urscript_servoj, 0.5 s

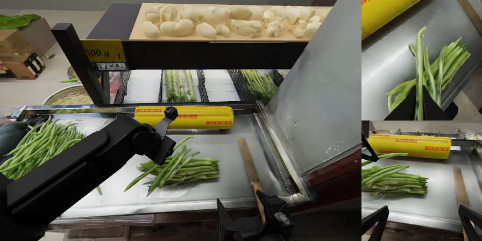R joints -4 21 -17 -113 -31 15 61, 438 -329 128, 87 14 -48, 16 -99 0, 99. L joints 67 8 -66 46 68 7 -65, 579 -162 103, 19 -44 -88, -65 -72 22, 9. Camera 367 -176 523, 61 -5 -79, -4 -100 3
servoj([-0.0768, 0.3639, -0.2991, -1.9652, -0.5467, 0.2583, 1.0670]) # right
rq_move(2) # right
servoj([1.1771, 0.1384, -1.1530, 0.8000, 1.1872, 0.1196, -1.1356]) # left
rq_move(233) # left

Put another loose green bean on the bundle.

rq_move(0) # right
servoj([1.1724, 0.1720, -1.1975, 0.7551, 1.2169, 0.1047, -1.0891]) # left
rq_move(244) # left
